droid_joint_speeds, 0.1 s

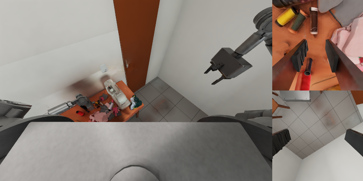R joints 13 22 14 -110 101 120 -28, 427 -526 633, -1 -1 -100, 100 0 -1, 96. L joints 85 50 -56 -86 -33 75 8, 406 554 80, -1 0 -100, -77 -63 1, 31. Torso joints 340. Base. Camera 62 -1 1038, 53 0 -85, 0 -100 0

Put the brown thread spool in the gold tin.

[0.00, 0.00, 0.00, 0.00, 0.00, 0.00, 0.00, 0.00, -0.21, 0.09, 0.11, 0.21, -0.01, -0.02, 0.16, 0.68, 0.000, 0.000, 0.000, -0.01]
